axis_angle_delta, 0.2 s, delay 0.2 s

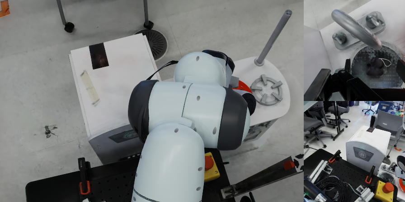R 549 -286 -252, 46 20 -87, -27 -90 -34, 75. Camera 101 -22 910, 38 -7 -92, -19 -98 0

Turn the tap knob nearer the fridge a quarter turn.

position: 0.4 5.1 0.9; rotation: 0.76 0.28 -0.58 18.5; gripper: 7.5
